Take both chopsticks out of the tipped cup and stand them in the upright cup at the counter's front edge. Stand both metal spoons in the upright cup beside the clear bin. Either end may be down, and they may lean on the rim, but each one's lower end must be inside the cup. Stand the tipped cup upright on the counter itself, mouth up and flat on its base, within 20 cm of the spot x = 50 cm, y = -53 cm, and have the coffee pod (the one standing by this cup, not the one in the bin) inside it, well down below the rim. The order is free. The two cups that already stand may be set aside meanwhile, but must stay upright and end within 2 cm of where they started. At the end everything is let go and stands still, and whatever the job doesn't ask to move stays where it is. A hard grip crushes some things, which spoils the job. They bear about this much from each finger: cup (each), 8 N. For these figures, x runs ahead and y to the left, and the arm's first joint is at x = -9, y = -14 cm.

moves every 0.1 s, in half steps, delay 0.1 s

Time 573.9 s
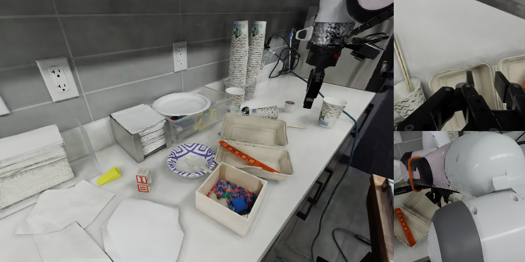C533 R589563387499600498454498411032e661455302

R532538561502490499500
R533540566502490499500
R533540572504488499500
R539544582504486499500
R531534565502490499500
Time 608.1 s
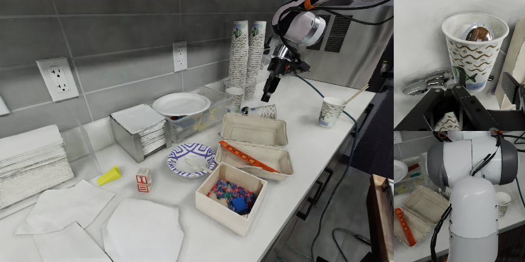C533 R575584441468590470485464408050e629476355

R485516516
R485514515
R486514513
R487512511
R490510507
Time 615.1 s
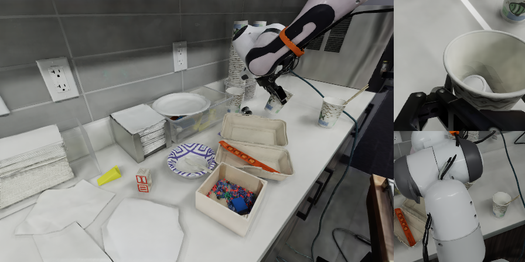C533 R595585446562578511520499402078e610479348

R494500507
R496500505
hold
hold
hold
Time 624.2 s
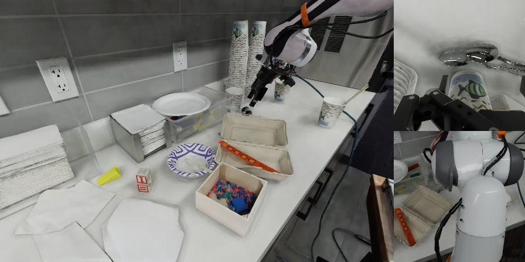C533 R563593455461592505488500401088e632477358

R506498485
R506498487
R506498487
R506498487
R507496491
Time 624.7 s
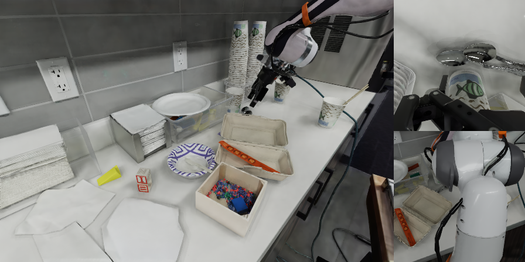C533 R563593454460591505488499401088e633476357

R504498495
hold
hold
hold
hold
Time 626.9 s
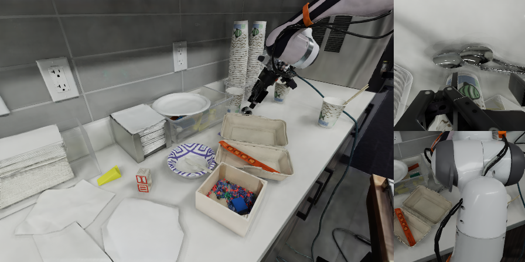C533 R563594452459591505488500401061e633476357

R498542499499508496460
R498540501499506496460
R498538501499506496463
R499528502499504498472
R499522504499504498481
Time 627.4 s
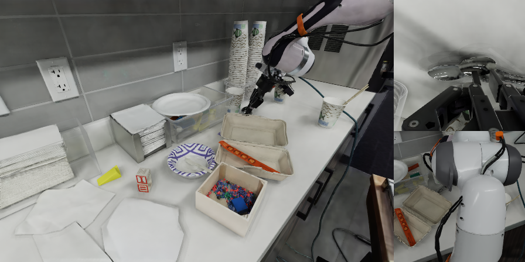C533 R562601452460592506486500401014e631479359

R498518506499502498491
R498516506
R498516506
R498518506
R498518506
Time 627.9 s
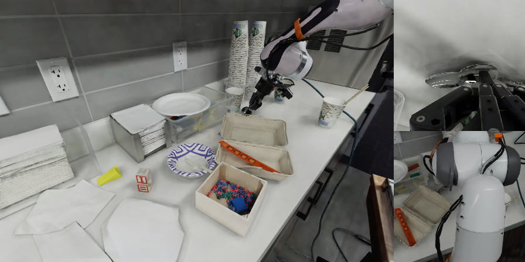C533 R562605452461592505485499401000e631480361

R499516504
R501512504
R501512502
R501512502
R501512502
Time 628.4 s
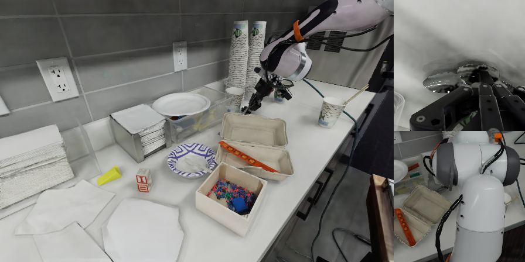C533 R562605452460592506485500401000e630481361

R502512501
R502510501
R502510501
R502510499
R502510499
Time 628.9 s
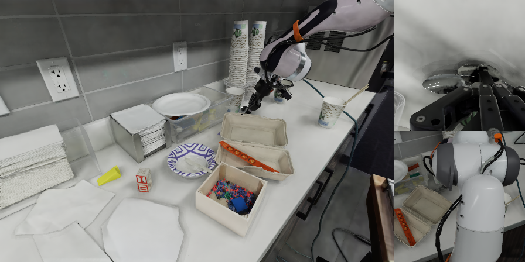C533 R561606453461592506485500401000e630481362

R502510499
R508510500
R514510502499498496500
R526510505500494492500
R537510509499490487500
R549512510497488482500
R555512510495484480500
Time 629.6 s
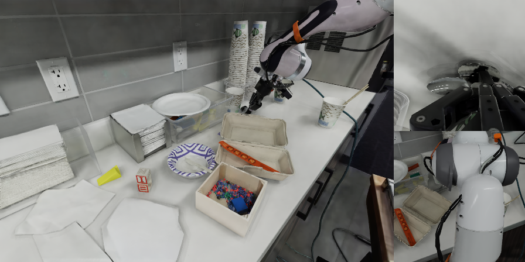C533 R563606454463593506487502401000e630482362

R560512509494484477500
R560512509493484475500
R560512509492484477500
R558510508493484479500
R558510508494484486500
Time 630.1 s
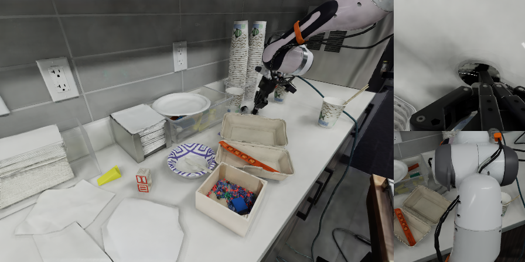C533 R572606457474596503497502400000e629482362

R560510507495484490500
R559510506496484493500
R559510505495484494500
R551504502495484496500
R544498498495486496500
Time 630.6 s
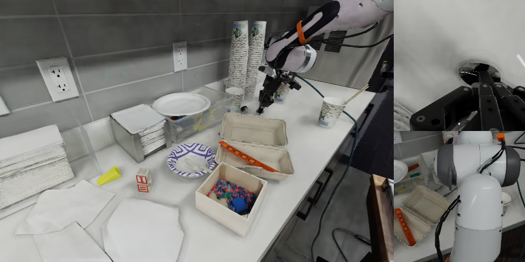C533 R579606460478598501503502400000e631483363

R531486494495488496500
R519472491495490496500
R507464483497484497500
R501458475499476496500
R494458463502462494500
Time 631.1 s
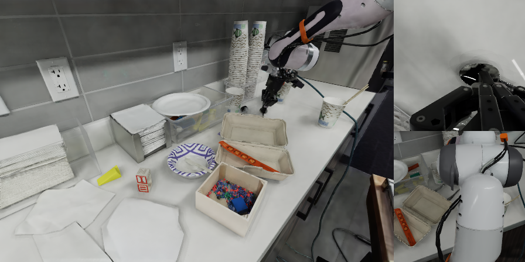C533 R583605461479598499510501400000e632483364

R489460451502452492500
R487462442503446490500
R489464437503442490500
R492466433503440490500
R497466432503440490500
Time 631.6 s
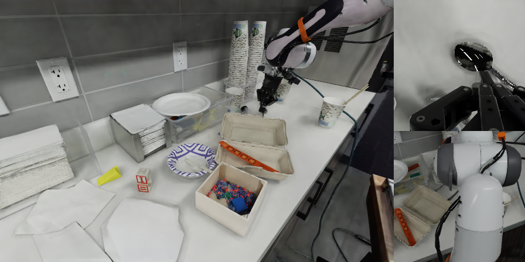C533 R579603456484599497537503407000e631481362

R498466433503440488500
R498466433505440489500
R498466433505440489500
R498466433505440489500
R500466434505442489500
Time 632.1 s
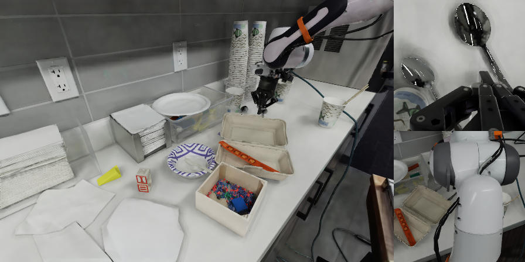C533 R575602448491600496568504427000e630478359

R502466436505444491500
R507468448504458493500
R509470455504462493500
R509470461504466493500
R509472463504468493500
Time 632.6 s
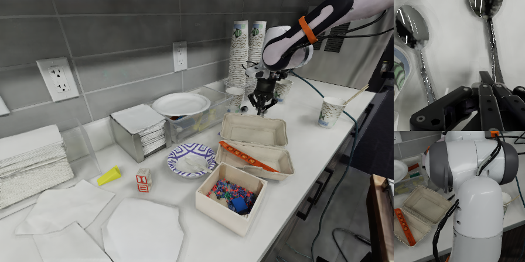C533 R572601441496600497586502449000e629476355

R506472464504470495500
R508472465504472495500
R508472465504472495500
R509472467506472495500
R510472472503480497500
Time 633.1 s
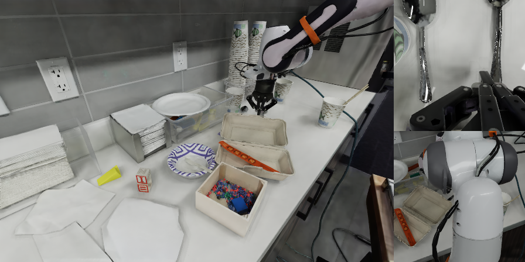C533 R570601437499600498593500464000e629474354

R512474479503486497500
R515474484502492499500
R515476485502494499500
R515476485502494499500
R515476485
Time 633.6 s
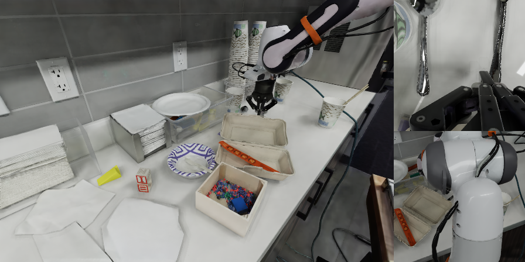C533 R570600436500600498595499469000e629473352

R514476487
R511482491
R508490494
R504498499
R499504502
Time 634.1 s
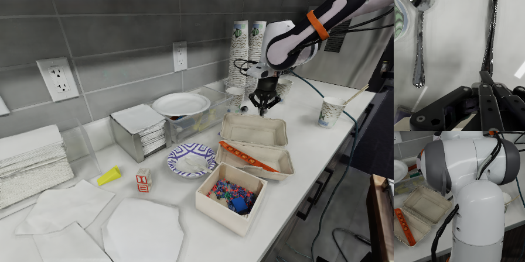C533 R572597434501600500596499471000e631471349

R497506503
R496506505
R494506505
R494506505
R494506505
R496504505
R496504505
R496502505
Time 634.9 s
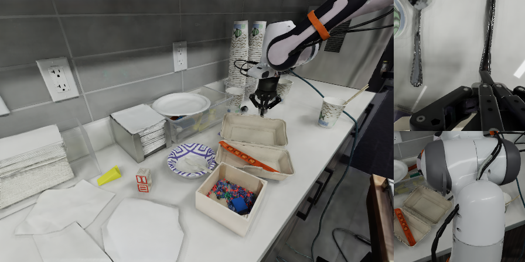C533 R572597433501600499596499471000e631471349

R496500505
R496500505
R497500503
hold
hold
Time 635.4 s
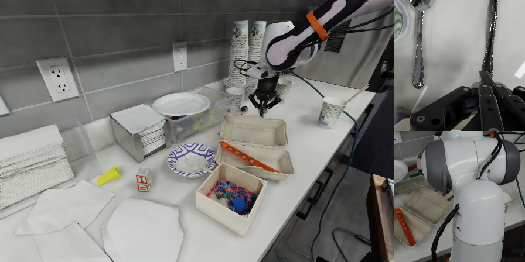C533 R572597434500600499596500471000e631471350

hold
hold
R512510503500502500535
R519520506500502500535
R523522507500502500532
R523528507500502500523
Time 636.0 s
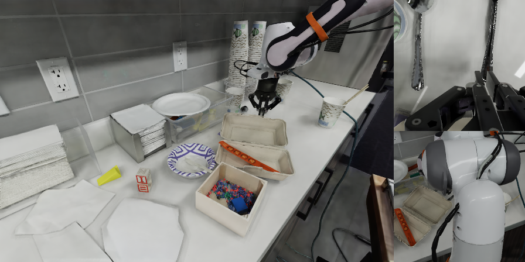C533 R572598434500600499596499471012e631472350

R519528506500500500514
R516526503502500501505
R514522502
R513516499
R513514498
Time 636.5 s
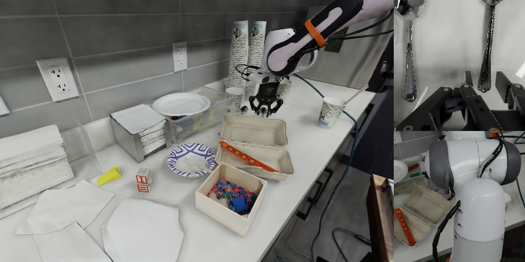C533 R574603436500600499595500470035e631473353

R511516497
R511518497
R511514497
R511510497
R511506497
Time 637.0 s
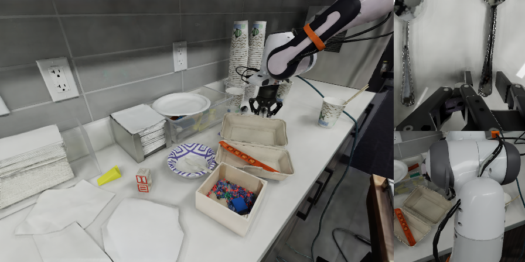C533 R574606436500600499595500470035e631474354

R511502497
R509502496
R506500495
R504496495
R501494496
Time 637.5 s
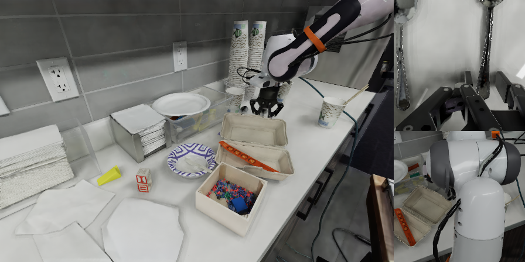C533 R576607436500600499595500470035e631475354

R501494496
R501494498
R501494498
R502496499
hold
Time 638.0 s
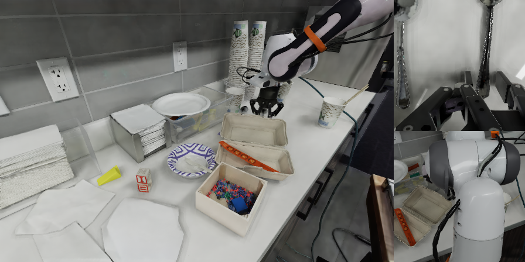C533 R575606436500600500595500470035e630474354

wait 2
R498504499
R498508499
R498512499
R498516501
R497518503
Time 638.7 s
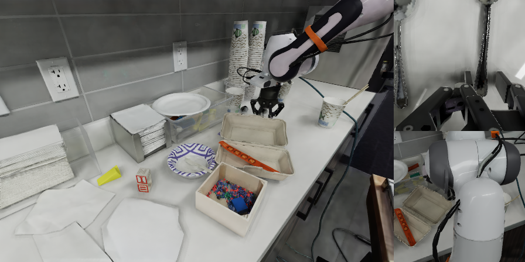C533 R576606435500600500595500470035e631474353

R496520505
R494522505
R494524507
R494524507
R494524505
R494524505
R500500500
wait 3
R500500500500500500465
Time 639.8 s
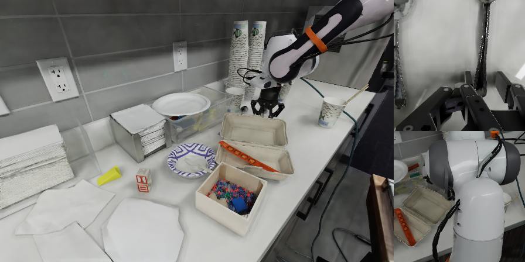C533 R576607435500600500595500470035e631474353

R500500500500500500465
R500500500500500500468
R500502500500500500478
R501502498500500500483
R501502498500500500483
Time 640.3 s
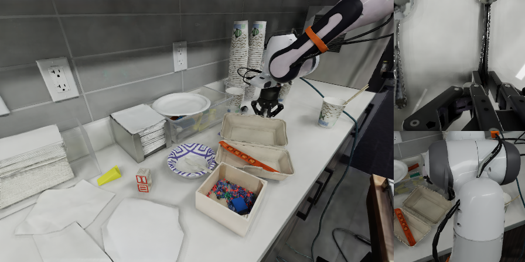C533 R576607435500600500595500470017e631474353

R501502498500500500483
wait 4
R500492500
R500480500
R497464503497504503490
R493446504496508507490
R486430506490516514490
R479420507484524520490
R472416511480530527490
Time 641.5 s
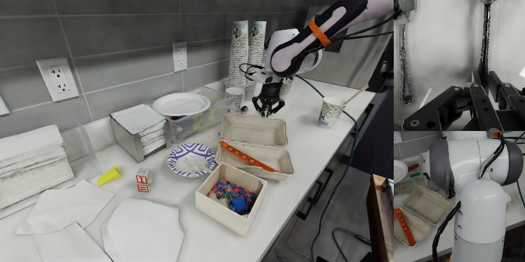C533 R576601436497600499594503466017e632472352

R466414515477532531490
R464416517476534533490
R460418518475536535490
R455418518475536536490
R455416518475536536490
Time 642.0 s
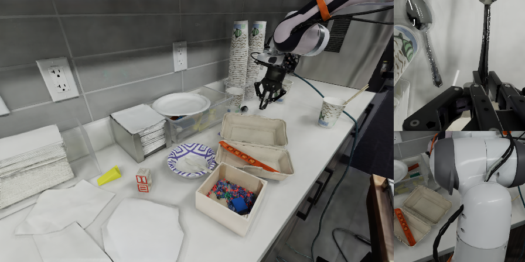C533 R573589438480598492584512447017e636470350

R451414519475536536490
R448412522475536536490
R438410526474536538490
R433410531474538538490
R427408537472538538490
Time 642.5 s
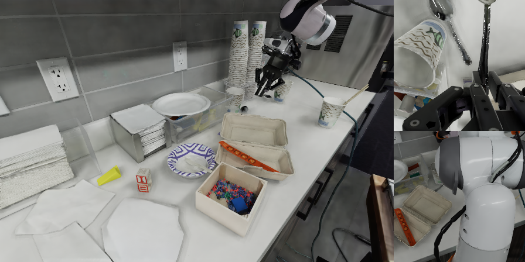C533 R567575442456589487564521426017e639469350

R423410542472538538490
R418410545472538538490
R417412549472536540490
R417416551472536540490
R418416553474536540490
